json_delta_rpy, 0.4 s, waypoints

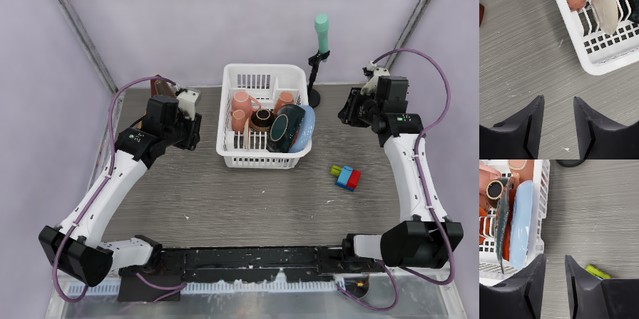R 364 -285 277, 80 16 -59, 3 -98 -22, 22. L 310 164 264, 70 -32 -64, -41 -91 0, 33. Camera -176 16 958, 50 1 -87, -1 -100 -2

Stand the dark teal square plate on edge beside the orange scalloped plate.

{"right": {"position": {"x": -26.8, "y": -47.3, "z": -12.6}, "rotation": {"roll": -12.9, "pitch": 2.9, "yaw": -6.3}, "grip": 0.24}, "left": {"position": {"x": 0.1, "y": 0.0, "z": -0.2}, "rotation": {"roll": 0.0, "pitch": 0.1, "yaw": 0.0}, "grip": 0.36}}
